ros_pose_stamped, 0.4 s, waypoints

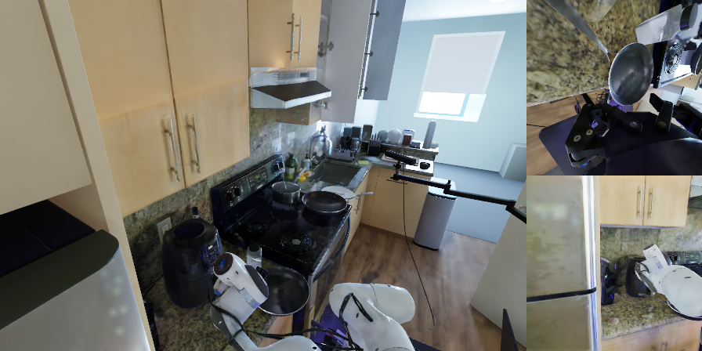R 388 32 163, -5 -55 -83, -8 -83 55, 88. Camera 24 671 986, 44 -80 -40, -88 -48 0
pose: {position: {x: 0.3876, y: 0.0321, z: 0.1628}, orientation: {x: 0.957, y: -0.044, z: -0.015, w: 0.287}}
gripper: {position: 0.0877}

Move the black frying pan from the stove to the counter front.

finished: true
